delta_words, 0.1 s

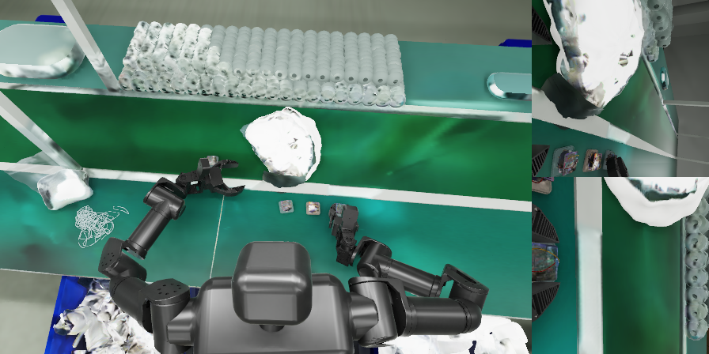R 277 1170 459, 10 53 84, 99 0 -12, 41. L -94 1102 567, 92 28 28, 30 0 -96, 94. Camera 1196, -1 89 45, 100 1 0

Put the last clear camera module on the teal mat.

R up 20 near 1 tipaway 0 open 41 L right 0
